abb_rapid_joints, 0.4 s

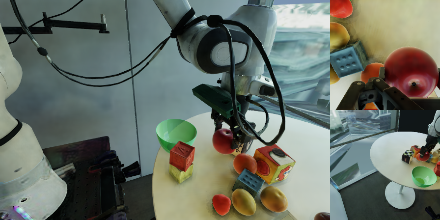R joints 1 12 -9 -128 4 142 -10, 548 -74 115, 1 1 -100, -2 100 1, 72. Camera 226 -362 429, 33 81 -48, 93 -36 2
MoveAbsJ [0.8,12.3,-9.0,-127.9,4.0,141.6,-10.5], vmax, fine, tool0;
g_MoveTo 71.7;

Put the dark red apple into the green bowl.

MoveAbsJ [5.0,0.6,-7.8,-135.7,0.8,137.2,-8.4], vmax, fine, tool0;
g_MoveTo 31.8;
